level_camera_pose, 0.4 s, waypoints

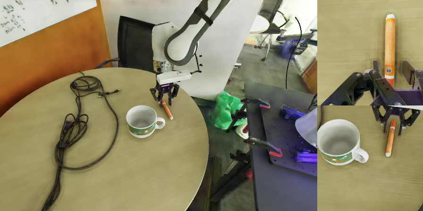R 55 527 525, 10 95 -28, -94 -1 -35, 43. Camera 547, 3 71 70, 100 -4 0
R514632381510595472406499465043

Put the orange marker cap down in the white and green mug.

R514624379507598482407500464044
